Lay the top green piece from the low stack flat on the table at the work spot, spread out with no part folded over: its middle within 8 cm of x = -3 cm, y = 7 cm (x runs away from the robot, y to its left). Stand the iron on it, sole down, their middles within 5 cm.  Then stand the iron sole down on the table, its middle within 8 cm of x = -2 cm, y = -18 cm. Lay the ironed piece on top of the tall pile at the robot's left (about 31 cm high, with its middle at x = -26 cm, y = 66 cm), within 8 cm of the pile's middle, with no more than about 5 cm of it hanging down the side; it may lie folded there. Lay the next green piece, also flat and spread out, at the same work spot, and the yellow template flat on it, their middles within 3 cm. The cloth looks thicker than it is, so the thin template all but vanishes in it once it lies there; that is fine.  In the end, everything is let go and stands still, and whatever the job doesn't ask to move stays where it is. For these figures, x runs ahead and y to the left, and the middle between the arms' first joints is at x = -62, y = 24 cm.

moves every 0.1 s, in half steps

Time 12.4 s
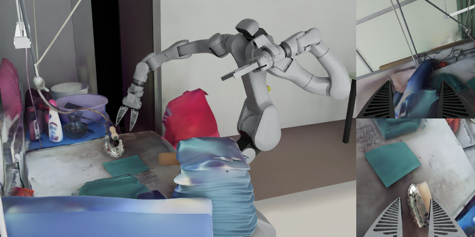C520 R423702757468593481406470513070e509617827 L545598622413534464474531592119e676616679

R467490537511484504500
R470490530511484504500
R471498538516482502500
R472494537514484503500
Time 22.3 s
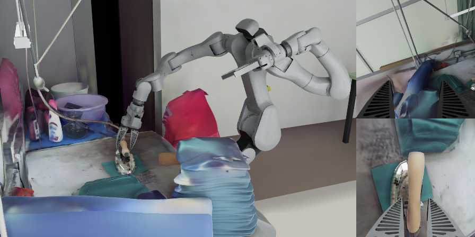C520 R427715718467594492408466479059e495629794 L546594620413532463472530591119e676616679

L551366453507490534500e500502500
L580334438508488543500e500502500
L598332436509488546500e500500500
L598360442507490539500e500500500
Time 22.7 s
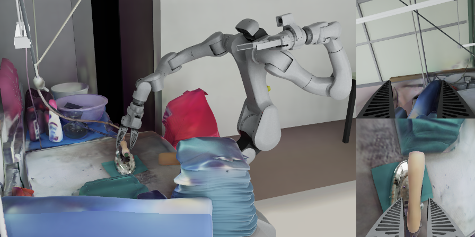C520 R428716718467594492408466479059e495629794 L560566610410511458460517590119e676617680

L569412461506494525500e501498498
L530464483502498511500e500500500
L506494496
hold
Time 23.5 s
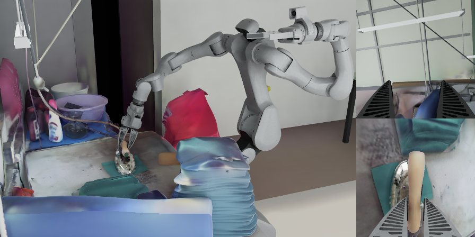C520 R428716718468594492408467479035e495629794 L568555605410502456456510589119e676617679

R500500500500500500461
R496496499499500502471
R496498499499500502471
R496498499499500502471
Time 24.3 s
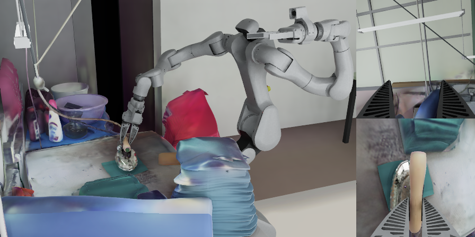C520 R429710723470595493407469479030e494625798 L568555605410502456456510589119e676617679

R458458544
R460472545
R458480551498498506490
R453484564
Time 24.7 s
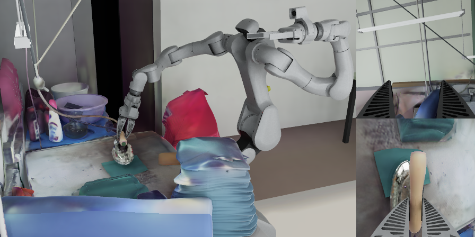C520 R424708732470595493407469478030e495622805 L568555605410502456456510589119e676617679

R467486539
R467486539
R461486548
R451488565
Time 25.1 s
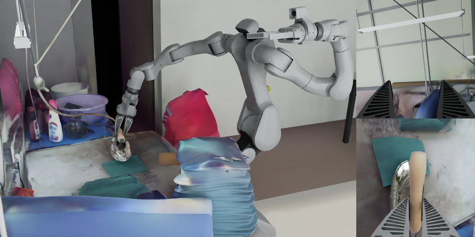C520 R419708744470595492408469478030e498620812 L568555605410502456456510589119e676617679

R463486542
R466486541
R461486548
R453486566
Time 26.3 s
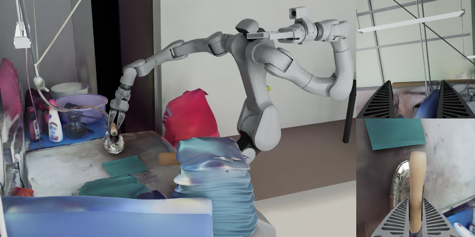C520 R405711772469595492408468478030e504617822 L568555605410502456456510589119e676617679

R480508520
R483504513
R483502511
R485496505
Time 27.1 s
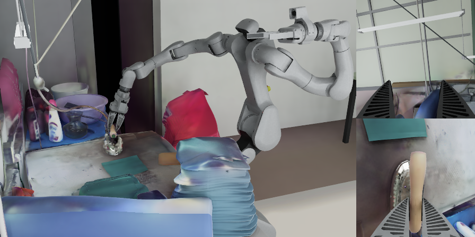C520 R404715776469595492408468479030e504618822 L568555605410502456456510589119e676617679

R489496494
R489498494
R489498496
R491496497
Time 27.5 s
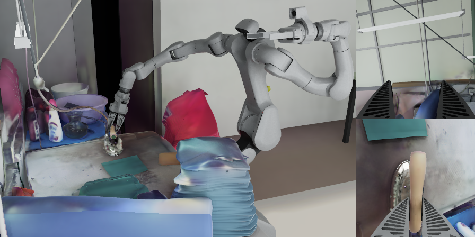C520 R403716776468595492408468479030e504619821 L568555605410502456456510589119e676617679

R491494497
R493494495
R493494495
R492494497
R493494495
R493494495
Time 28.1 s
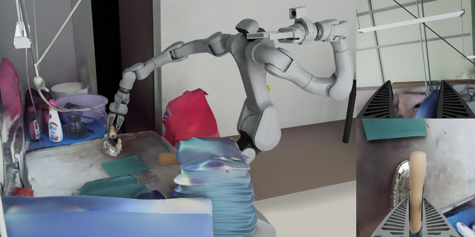C520 R403716776468594492408467479030e504619821 L568555605410502456456510589119e676617679

R495494496
R494494498
R494496498
R494496498
R496496499
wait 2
R498498499500500500531
R498498499500500500531
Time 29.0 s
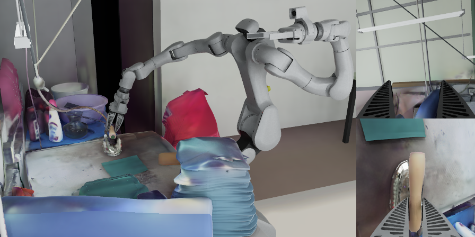C520 R402715775467594492408466479043e504619821 L568555605410502456456510589119e676617679

R500500500500500500527
R511512504501500496505
R511512504
R509510503
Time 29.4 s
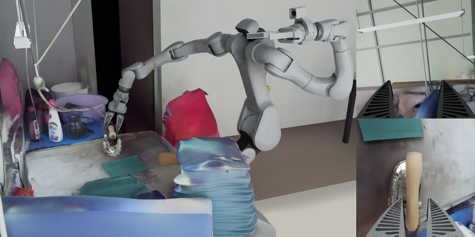C520 R401715775467594492408466479059e504618821 L568555605410502456456510589119e676617679

R506506502
R523464502
R537422503
R543404486501498496500
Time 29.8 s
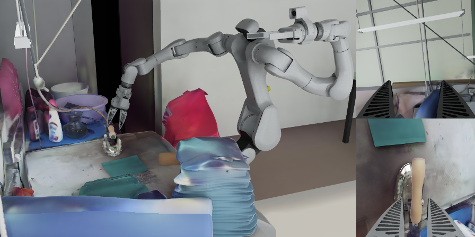C520 R408707774469595492408468478059e506615825 L568555605410502456456510589119e676617679

R552412468503494492500
R553416453503490491500
R555418450503490491500
R527448467501494496500
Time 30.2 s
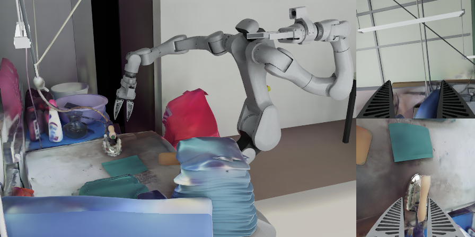C520 R419693767477597493407476471059e505610826 L568555605410502456456510589119e676617679

R502478488
R496494501
R496494501
R496494499
R496496499
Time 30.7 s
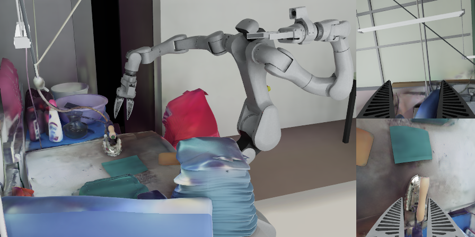C520 R420691765477597493408476470059e504609826 L568555605410502456456510589119e676617679

R498498499
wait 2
R505512487501500498500e495506492
R521546454501496492500e481520472
R549592413503492486500e469538446
R577624381504488482500e464554423
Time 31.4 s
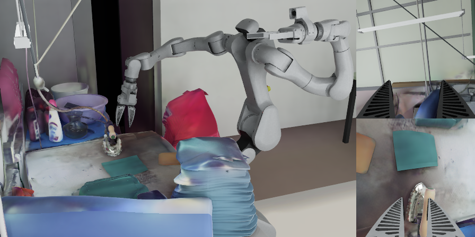C520 R423699757481598493407480468059e501613820 L568555605410502456456510589119e676617679

R600636362506484479500e466564407
R612634362508482479500e473566399
R614616375508484484500e484560405
R600588400506486489500e495546421
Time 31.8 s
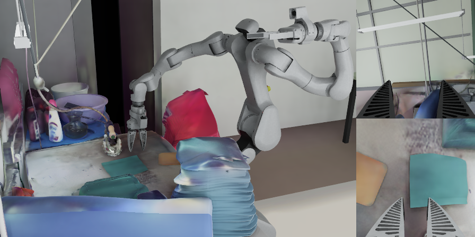C520 R445726730495600498410495457059e495626800 L568555605410502456456510589119e676617679

R568554437503490492500e499530451
R529524474501496496500e501514479
R508510496
R506508502
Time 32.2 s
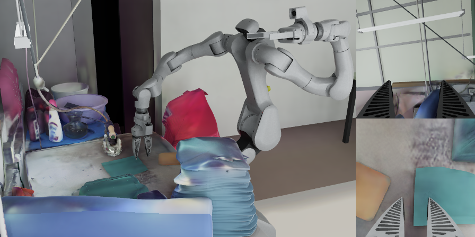C520 R451731724497600498411497454059e495629795 L568555605410502456456510589119e676617679

R505506504
R505506504
R505506504
R503504503
hold
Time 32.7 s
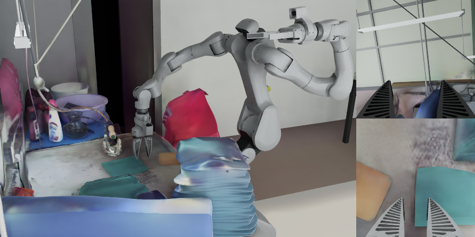C520 R451731724498600499411497454059e495629795 L568555605410502456456510589119e676617679

hold
hold
R498514499500500500471
R496526501500500500471
R498528499500500500488
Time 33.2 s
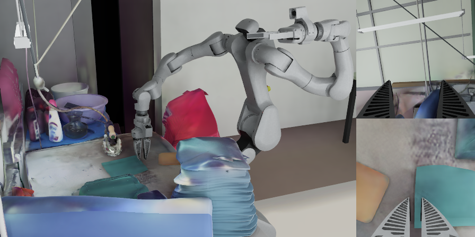C520 R451734724497600499411497455027e495630794 L568555605410502456456510589119e676617679

R501522498
R501516496e493490495
R501514496e491486497
R490500492
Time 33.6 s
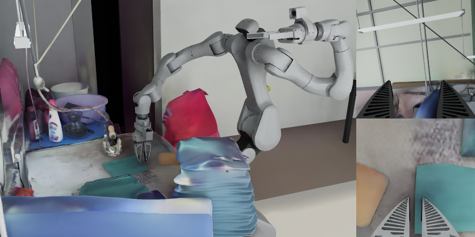C520 R451738725497600499411497455029e495630793 L568555605410502456456510589119e676617679

R495504492
R500506494
R504506495
R506508496
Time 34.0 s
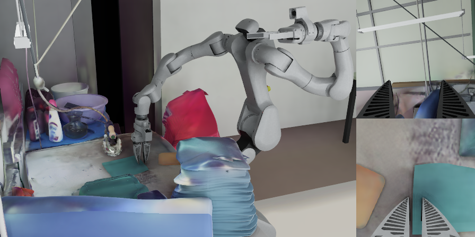C520 R450739725497600499411497455029e495630793 L568555605410502456456510589119e676617679

R505506498e494490498
R505504498e492488499
R501500496
R503500497
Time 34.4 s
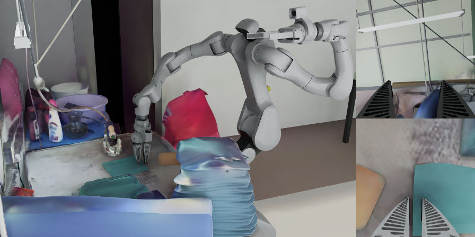C520 R450740725497600499411497455029e494629793 L568555605410502456456510589119e676617679

R503500497
R503500497
R503500497
R503500497
R503502497
R503502497
R503500497
R503500497
R503500497
R503500497
R503500497
R503500497498500499471
R503500497498500499471
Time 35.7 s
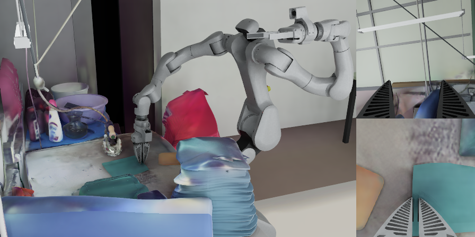C520 R450740724497600499411496455010e494629793 L568555605410502456456510589119e676617679

R507502498499500497489
R506500496499500497493
R503500497501500498493
R503500499500500500493
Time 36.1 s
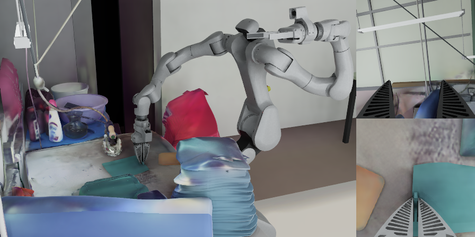C520 R450740724497600499411497455008e494629792 L568555605410502456456510589119e676617679

R505458493492494505493
R505416491486486510493
R494394487484486513493
R490390486484486515493
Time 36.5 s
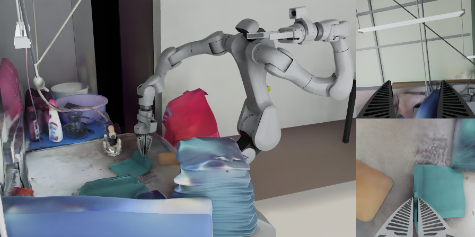C520 R453725722493599489416488448008e495622803 L568555605410502456456510589119e676617679

R498394476481484517493
R503396467479482518493
R511402459479482516493
R514404456481482517493
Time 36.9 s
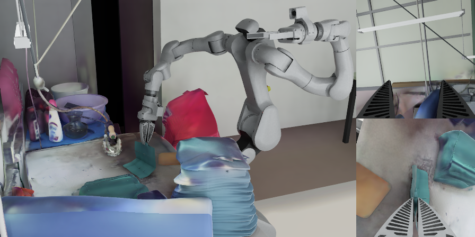C520 R456706714485595474425472441008e498616814 L568555605410502456456510589119e676617679

R515406452481482517493
R516406450479482516493
R516406450479482516493
R520408452481482517493
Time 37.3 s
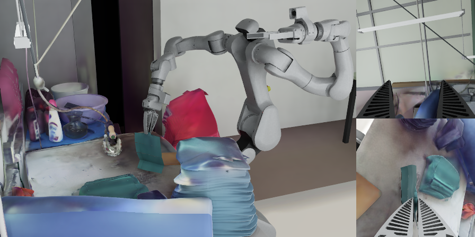C520 R461688704480589459436456436008e500611820 L568555605410502456456510589119e676617679

R522406451481482517493
R522406451479482516493
R522408453479482516493
R522408453479482516493
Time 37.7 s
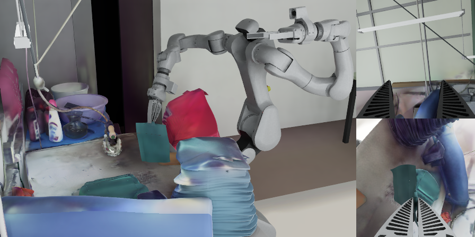C520 R466670694477580444450441436008e503608824 L568555605410502456456510589119e676617679

R510442472488488509493
R501478492497496503493
R494494498
R496496501
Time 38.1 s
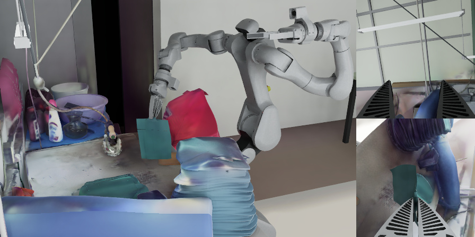C520 R468665692478577441454438437008e503606825 L568555605410502456456510589119e676617679

R496496501
R494496500
R496496499
R498496499
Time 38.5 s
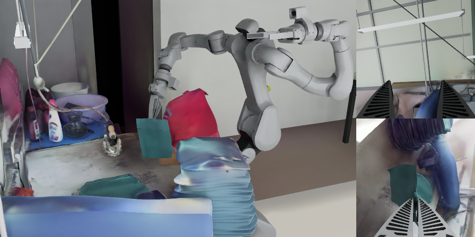C520 R467665692477577441454438437008e503606825 L568555605410502456456510589119e676617679

hold
hold
hold
hold
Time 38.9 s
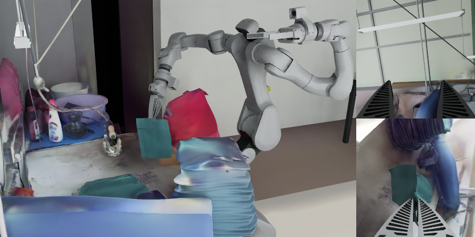C520 R467665692477577441454438437008e503606825 L568555605410502456456510589119e676617679

hold
hold
R498498495e497502497
R492494480497500501493e490504488
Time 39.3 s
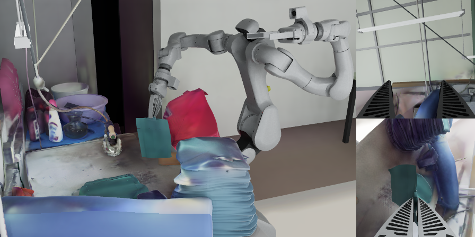C520 R467664691477577440454437437008e502606824 L568555605410502456456510589119e676617679

R487490459495498502493e479506475
R485482437492496505493e469508461
R482474417489494507493e460508447
R485468396487494506493e454508432
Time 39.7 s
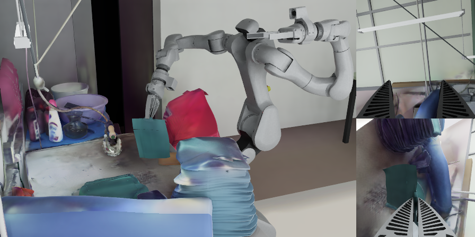C520 R463660677476572435458432440008e496608815 L568555605410502456456510589119e676617679

R489460379485492505493e450508416
R497454363485490507493e451508401
R506448351485490507493e455504390
R520444341484488509493e461500379
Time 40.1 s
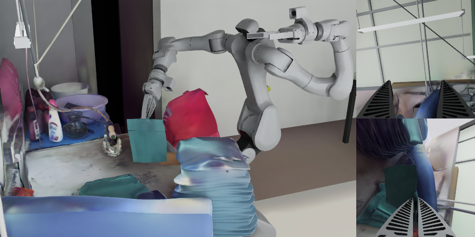C520 R462650650477564426465424445008e487609796 L568555605410502456456510589119e676617679

R533440333484488509493e470496372
R549436331484488509493e481492365
R564432330483488511493e493490363
R579432335483486511493e507486364
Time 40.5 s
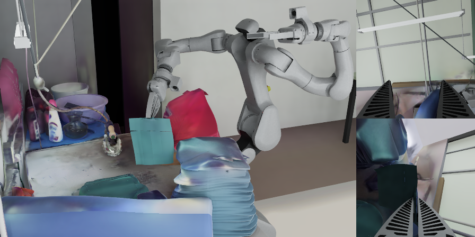C520 R472637617479553418475416452008e484607770 L568555605410502456456510589119e676617679

R594434341484486509493e519484366
R606434351484488509493e530482371
R614436363486488510493e540480378
R618440375488488510493e549480388
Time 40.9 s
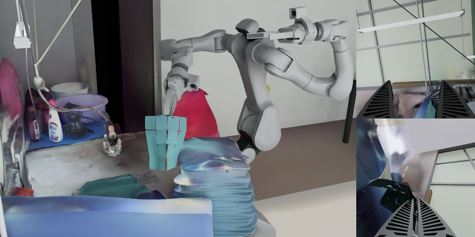C520 R489626591482544412482411459008e489604747 L568555605410502456456510589119e676617679

R621446391488488510493e553482400
R619452407488488509493e554484416
R609458423489490507493e554486428
R595464439491492507493e549488441
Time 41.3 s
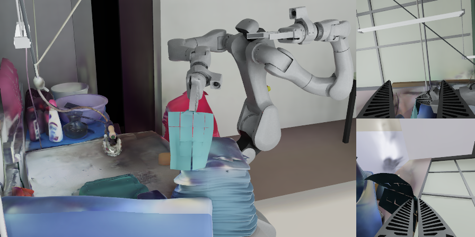C520 R513614570487535407491406466008e500601729 L568555605410502456456510589119e676617679

R581472453493494506493e542490454
R559480466494496504493e533492467
R535490481e520496482
R513498494e507498492
